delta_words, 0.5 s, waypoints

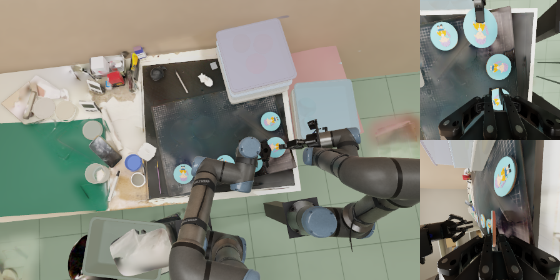R 320 1359 208, -91 40 -9, 41 91 -2, 11. L 131 1321 155, 1 100 0, 9 0 -100, 21. Camera 1418, -1 98 17, 100 1 0

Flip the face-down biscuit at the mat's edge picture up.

R left 8 down 4 away 1 tipaway 1 close 1 L left 4 near 1 tipaway 0 close 1
